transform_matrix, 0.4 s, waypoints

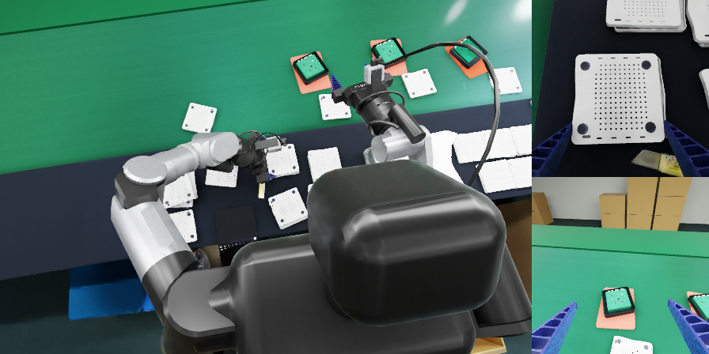R 535 -222 248, 95 15 -27, 16 -99 2, 103. L 373 28 18, -1 -59 -80, -100 -2 2, 103. Camera 74 106 1022, 24 -5 -97, -17 -99 1
right matrix: 0.259 0.158 0.953 0.535 0.057 -0.987 0.148 -0.222 0.964 0.016 -0.265 0.248; gripper: 0.103
left matrix: 0.028 -1.000 -0.006 0.373 -0.805 -0.019 -0.594 0.028 0.593 0.021 -0.805 0.018; gripper: 0.103

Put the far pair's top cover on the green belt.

left matrix: 0.017 -1.000 0.009 0.371 -0.805 -0.019 -0.593 0.028 0.593 0.003 -0.805 0.017; gripper: 0.090
